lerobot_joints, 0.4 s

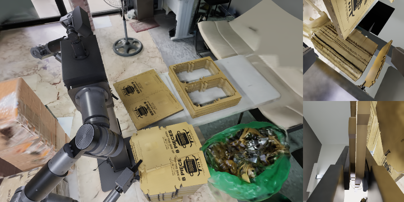R joints 32 -74 -66 -97 147 69 -42, 136 -399 252, 82 57 -2, -4 2 -100, 9. L joints -23 -70 126 -126 -145 6 56, 86 130 128, 64 -68 -35, 55 8 83, 79. Camera 88 -731 1238, 19 57 -80, 95 -32 0
{"right_j1.pos": 31.8, "right_j2.pos": -74.1, "right_j3.pos": -66.5, "right_j4.pos": -97.1, "right_j5.pos": 146.6, "right_j6.pos": 68.8, "right_j7.pos": -41.8, "right_grip.pos": 11, "left_j1.pos": -23.2, "left_j2.pos": -69.6, "left_j3.pos": 125.6, "left_j4.pos": -126.2, "left_j5.pos": -145.0, "left_j6.pos": 6.0, "left_j7.pos": 56.1, "left_grip.pos": 99}

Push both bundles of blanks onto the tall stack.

{"right_j1.pos": 34.8, "right_j2.pos": -71.8, "right_j3.pos": -63.3, "right_j4.pos": -82.7, "right_j5.pos": 154.8, "right_j6.pos": 73.4, "right_j7.pos": -46.7, "right_grip.pos": 0, "left_j1.pos": -23.2, "left_j2.pos": -69.6, "left_j3.pos": 125.6, "left_j4.pos": -126.2, "left_j5.pos": -145.0, "left_j6.pos": 6.0, "left_j7.pos": 56.1, "left_grip.pos": 100}
